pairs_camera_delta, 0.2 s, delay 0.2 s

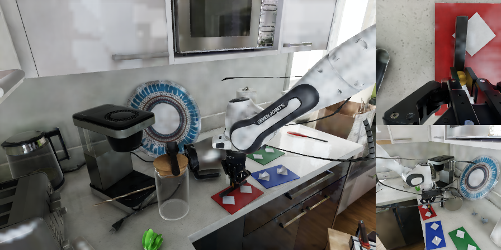R 183 232 825, 4 92 38, 58 29 -76, 16. Camera 576, -3 -92 -38

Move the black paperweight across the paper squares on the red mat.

position x=+0 y=+8 z=+4 rotation rx=-0.1 ry=+0.1 rz=+0.0 grip=-16
